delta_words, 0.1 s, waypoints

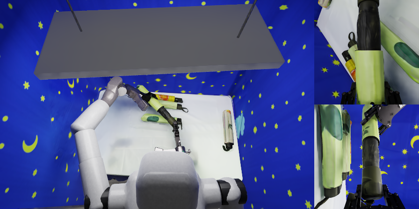R 101 1011 401, -12 0 99, -1 -100 0, 42. L -33 1011 566, 67 74 4, -62 58 -53, 55. Camera 1142, -1 88 47, 100 1 0

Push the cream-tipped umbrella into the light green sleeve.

R left 36 up 4 away 42 ccw 1 close 17 L right 0 close 14
